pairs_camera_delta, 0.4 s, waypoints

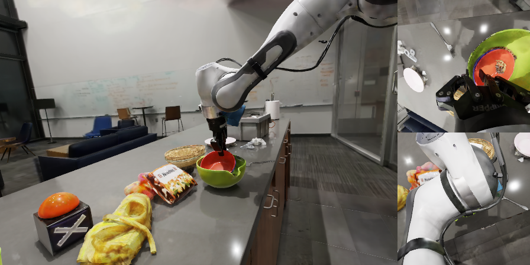R 98 76 795, 23 86 46, -38 51 -77, 37. Camera 341, -8 -98 -19

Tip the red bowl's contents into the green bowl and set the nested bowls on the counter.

position x=+2 y=+1 z=-2 rotation rx=+0.4 ry=+0.5 rz=+0.7
